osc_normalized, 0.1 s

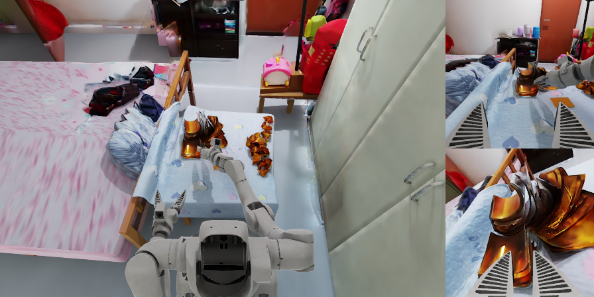R 707 151 72, 66 44 -61, 14 -87 -48, 33. L 343 258 242, 94 -1 -35, 0 -100 2, 119. Camera -170 -17 1381, 56 3 -83, 1 -100 -2

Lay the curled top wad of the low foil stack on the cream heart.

[0.018, 0.006, -0.014, -0.005, 0.000, -0.004, 0.43, 0.000, 0.000, 0.000, 0.000, 0.000, 0.000, -0.98]
